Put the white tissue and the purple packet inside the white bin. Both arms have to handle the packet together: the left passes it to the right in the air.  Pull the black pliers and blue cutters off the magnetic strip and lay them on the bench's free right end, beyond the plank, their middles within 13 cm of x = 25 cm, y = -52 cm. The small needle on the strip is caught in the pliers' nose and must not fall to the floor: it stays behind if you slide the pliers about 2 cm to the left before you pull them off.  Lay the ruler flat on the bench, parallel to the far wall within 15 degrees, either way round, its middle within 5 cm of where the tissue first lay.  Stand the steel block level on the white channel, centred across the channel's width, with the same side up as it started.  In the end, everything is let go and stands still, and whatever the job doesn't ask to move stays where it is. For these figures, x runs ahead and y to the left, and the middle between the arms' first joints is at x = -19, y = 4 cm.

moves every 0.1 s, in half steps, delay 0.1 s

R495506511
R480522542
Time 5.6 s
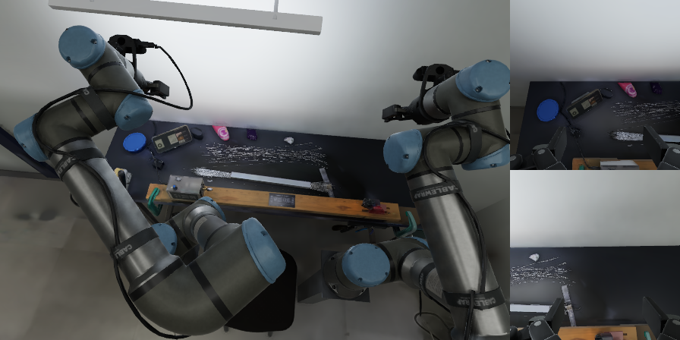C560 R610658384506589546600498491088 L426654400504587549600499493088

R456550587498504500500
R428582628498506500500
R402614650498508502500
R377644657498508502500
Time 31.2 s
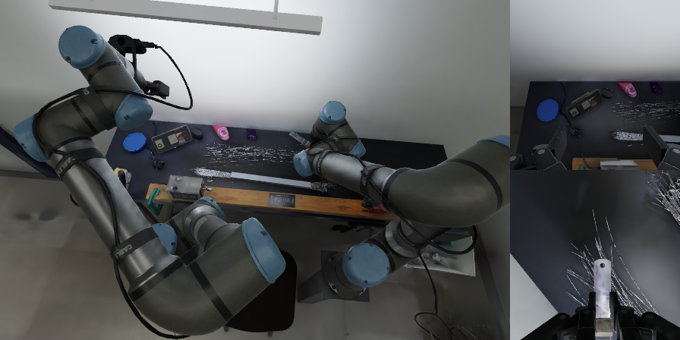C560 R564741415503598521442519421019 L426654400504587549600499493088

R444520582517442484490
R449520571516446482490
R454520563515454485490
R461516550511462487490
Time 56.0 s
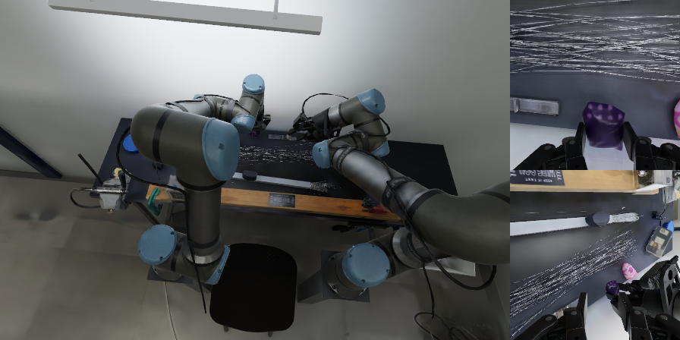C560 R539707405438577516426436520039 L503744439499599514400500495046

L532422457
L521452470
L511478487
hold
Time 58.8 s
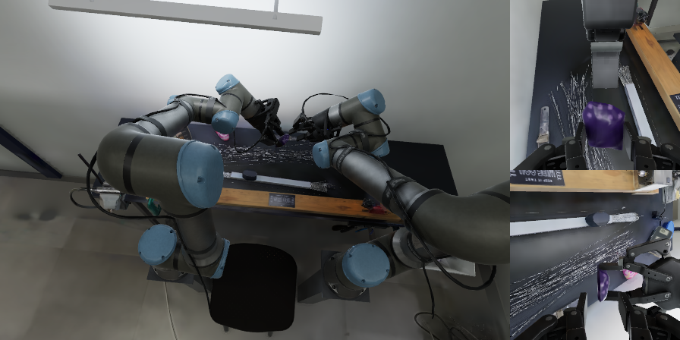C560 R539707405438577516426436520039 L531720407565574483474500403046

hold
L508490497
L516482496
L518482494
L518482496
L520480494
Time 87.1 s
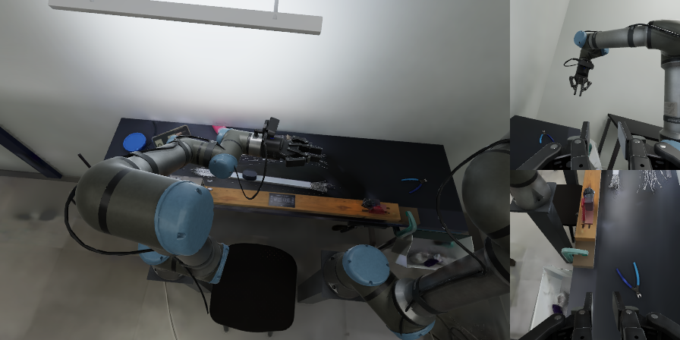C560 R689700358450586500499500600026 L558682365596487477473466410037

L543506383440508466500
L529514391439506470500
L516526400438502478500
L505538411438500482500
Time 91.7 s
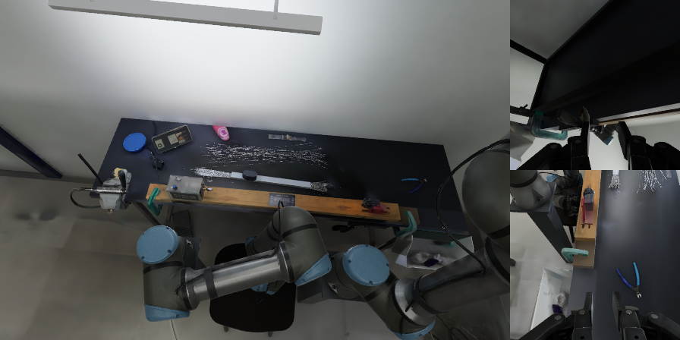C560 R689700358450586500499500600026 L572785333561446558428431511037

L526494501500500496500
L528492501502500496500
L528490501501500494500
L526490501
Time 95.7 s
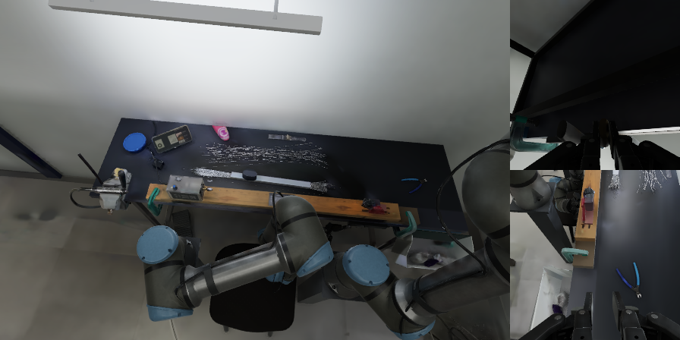C560 R689700358450586500499500600026 L585774342558441557424436510013

L476506498
L478504498
L481500490
L482498482
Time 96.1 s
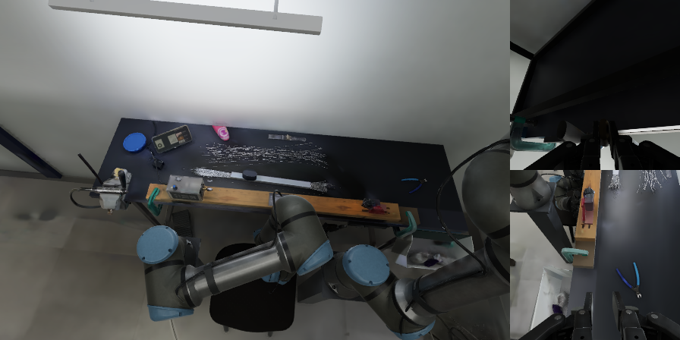C560 R689700358450586500499500600026 L582775342557441557424436510013

L477496474
L479496472
L479496474
L479496474
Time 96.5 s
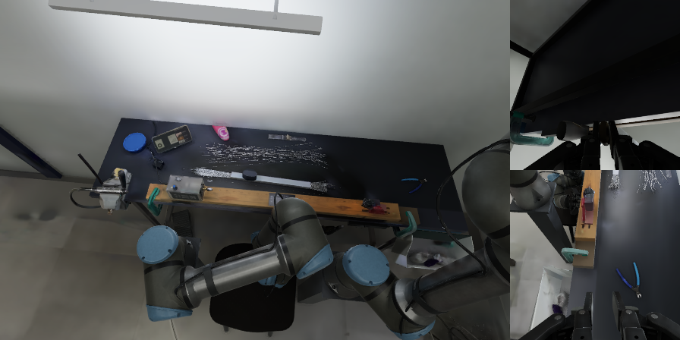C560 R689700358450586500499500600026 L578774338557441557424436510013

L478498476
L477498474
L484500483
L471474473494502503490
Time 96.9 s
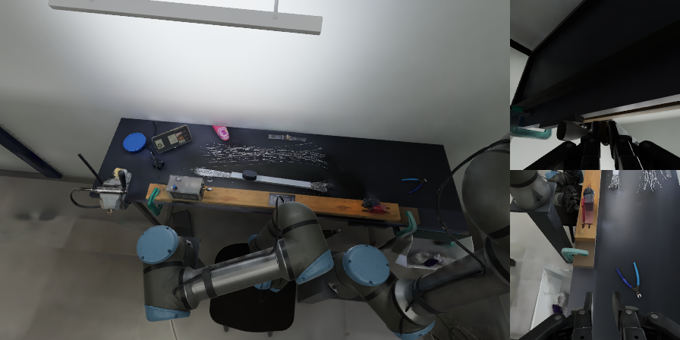C560 R689700358450586500499500600026 L574773334557441557424436510013

L456448462488502505490
L450404463479504508490
L462384482473504509490
L469368495469506511490
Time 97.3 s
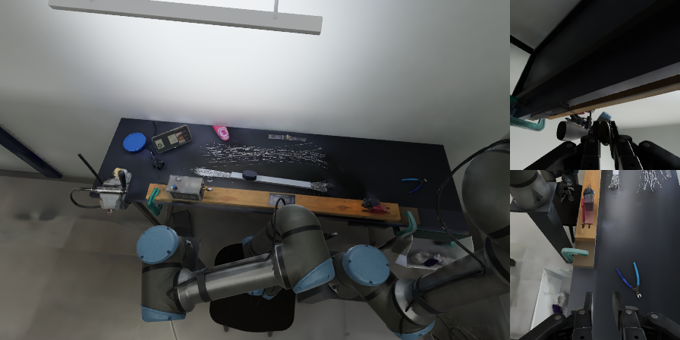C560 R689700358450586500499500600026 L567763328561448561427434517013

L472368497469506511490
L472370499469508511490
L474370499469508509490
L483376510467508511490
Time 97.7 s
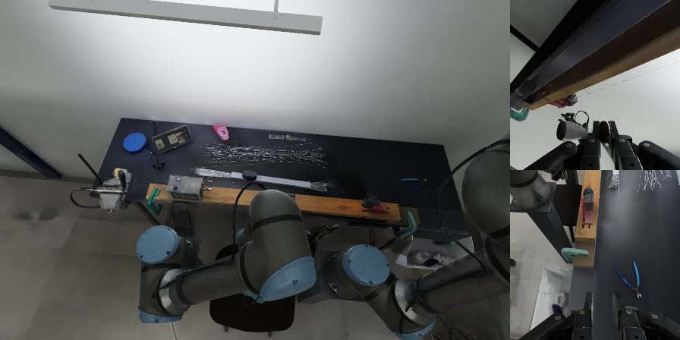C560 R689700358450586500499500600026 L562740328566466566433434533013

L492378517465506511490
L505386534461508514490
L514388539459508514490
L521390548457508514490
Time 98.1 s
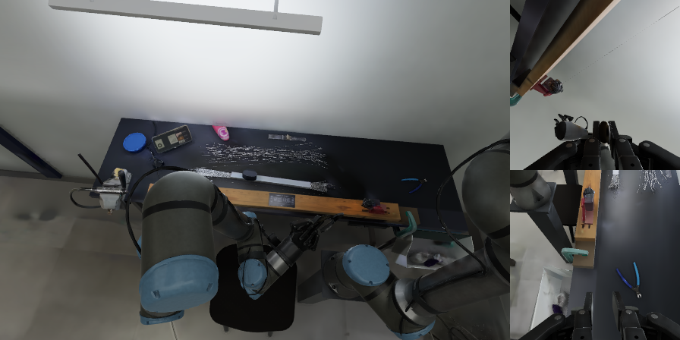C560 R689700358450586500499500600026 L561719332572487568440438551013

L523390546457508514490
L523392550457508514490
L523392548457508516490
L513430531473506511490
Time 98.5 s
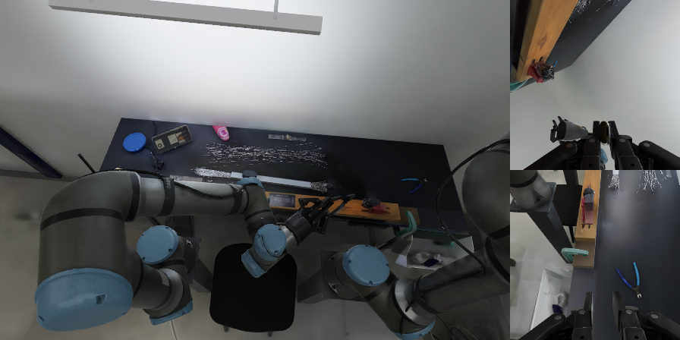C560 R689700358450586500499500600026 L565699340576512564449449569013

L505468514488502505490
hold
hold
hold
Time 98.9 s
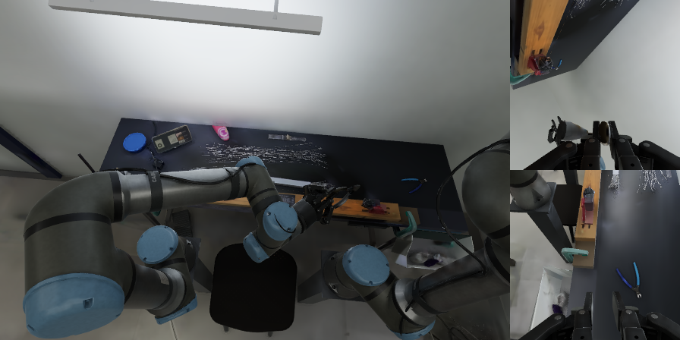C560 R689700358450586500499500600026 L566693343576520562452453574013

hold
L504500502
L521500510498502502490
L548502521494504505490
L576506537491504507490
L597512551487504507490
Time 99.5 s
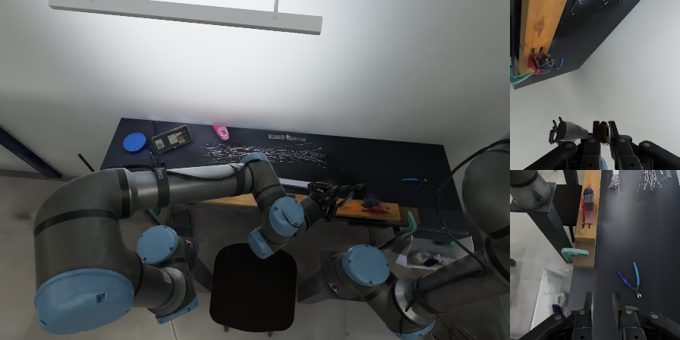C560 R689700358450586500499500600026 L572693345577523560454454576013

L613520561485506510490
L624530572481506512490
L631542582477506512490
L634554591475506512490
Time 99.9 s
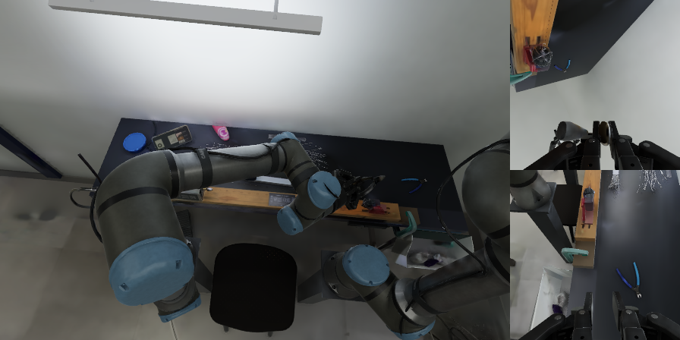C560 R689700358450586500499500600026 L589696354577531555459458581013

L630570596473506513490
L622582599471506513490
L610594600469506513490
L598602597469504511490
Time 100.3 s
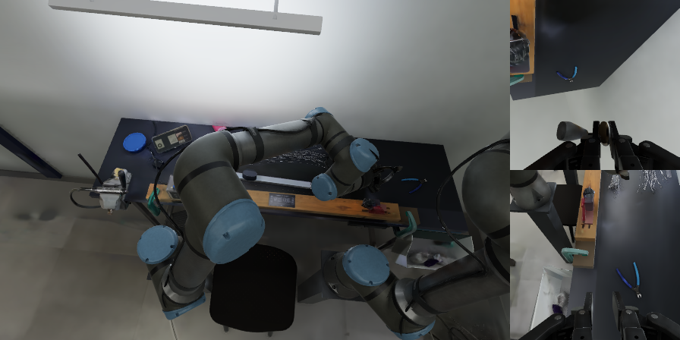C560 R689700358450586500499500600026 L616709373576548545466471589013

L583608592471504511490
L566608584471502509490
L552606577473502509490
L539600567475500507490
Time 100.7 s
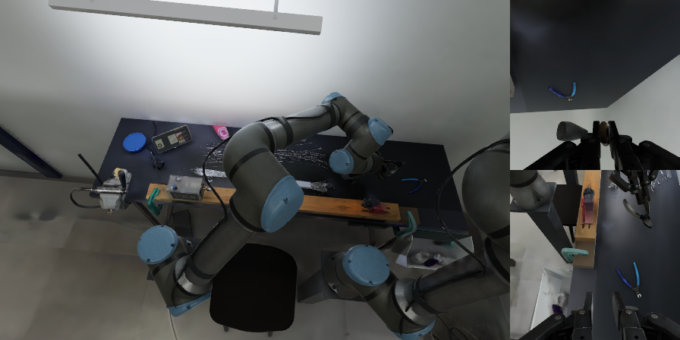C560 R689700358450586500499500600026 L630727389573559533470485594013

L528590556477500506490
L518574542480500504490
L511556531484500504490
L506536520492500503490
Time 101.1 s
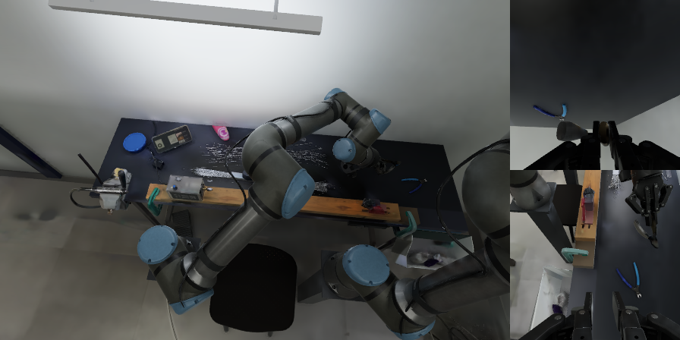C560 R689700358450586500499500600026 L636742398571566524470498595013

L501518510
L498506502
L498504500
hold
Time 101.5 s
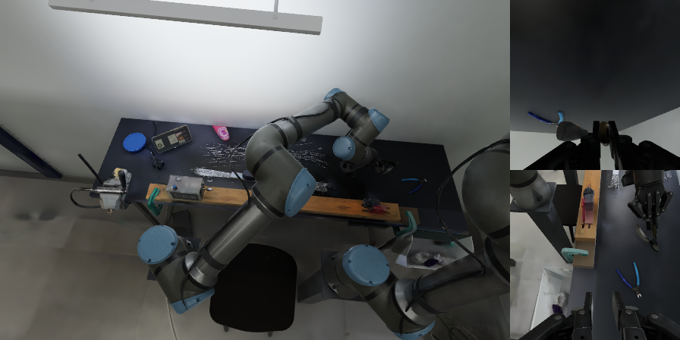C560 R689700358450586500499500600026 L636745400571567522470500596013

hold
L498510502
L498520502
L498528502
L498530500
L500530500
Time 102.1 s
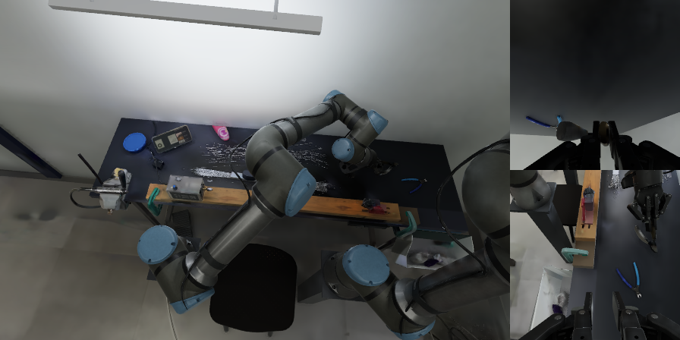C560 R689700358450586500499500600026 L636748400571567522470499596013

L500530500
L500526500
L498520500
L498516500
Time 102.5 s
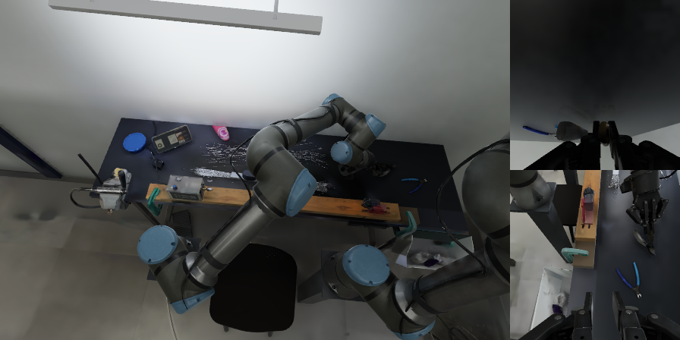C560 R689700358450586500499500600026 L636752400571567522470499596013

L498514500
L498510500498500500518
L498506500498500500518
L500504500498500500518
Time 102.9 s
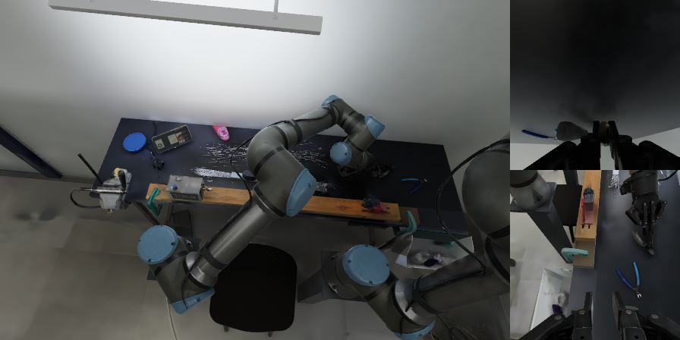C560 R689700358450586500499500600026 L636754400571567522470500596017

L500504500500500500509
hold
hold
hold
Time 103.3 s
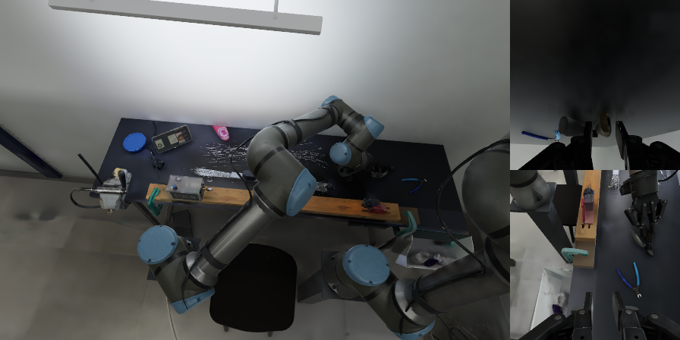C560 R689700358450586500499500600026 L636755400571567522470500596031

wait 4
L500486500
L500474500
L492438501
L486410499
L472394497500500500510
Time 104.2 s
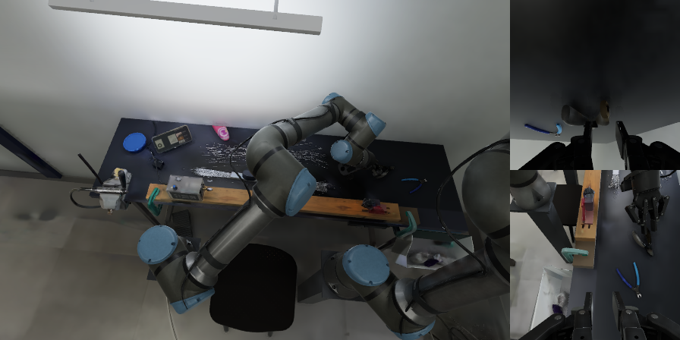C560 R689700358450586500499500600026 L635749400571567522470500596031

L461400492500500500510
L451404489500500500520
L448404487500500498510
L448404485500500498519
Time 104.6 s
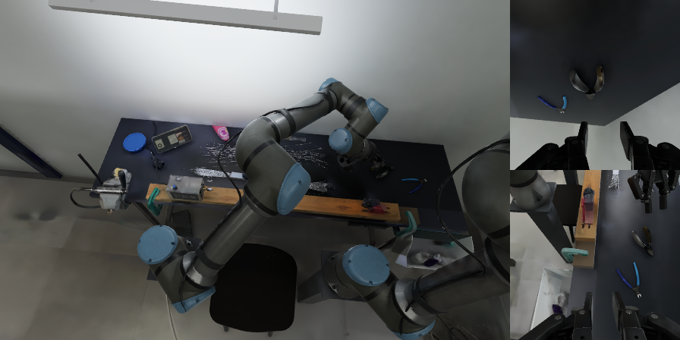C560 R689700358450586500499500600026 L628731398571567522470500596046

L448404485500500500510
L467436491500500500509
L486472497
hold
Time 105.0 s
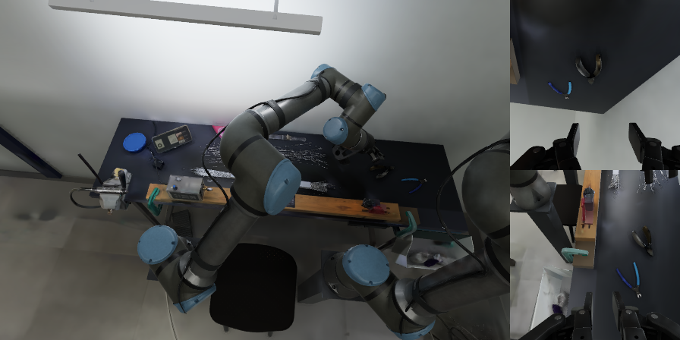C560 R689700358450586500499500600026 L621717396571567522470500596061

hold
hold
hold
hold
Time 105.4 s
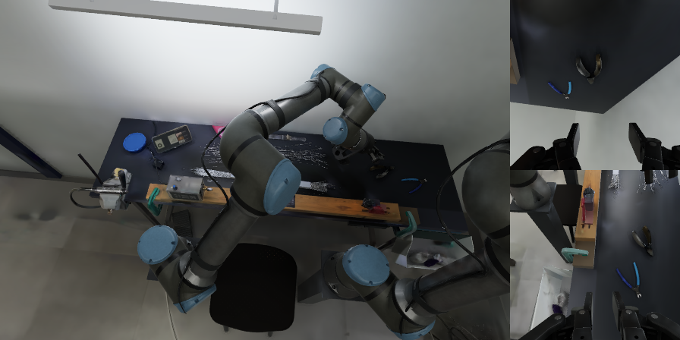C560 R689700358450586500499500600026 L621717396571567522470500596061

hold
hold
hold
hold
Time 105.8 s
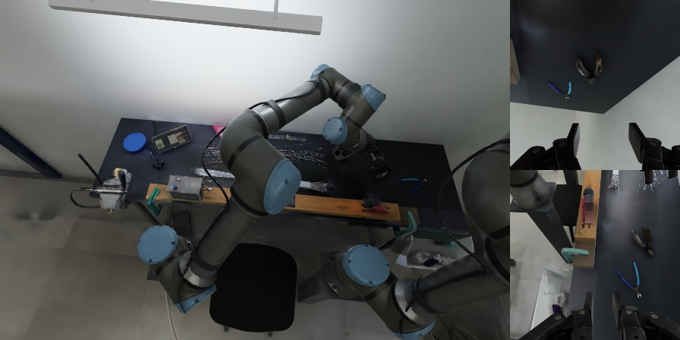C560 R689700358450586500499500600026 L621717396571567522470500596061

hold
hold
hold
hold
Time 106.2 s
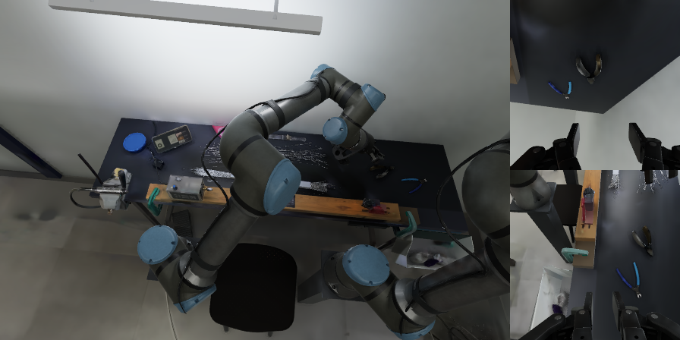C560 R689700358450586500499500600026 L621717396571567522470500596061

done
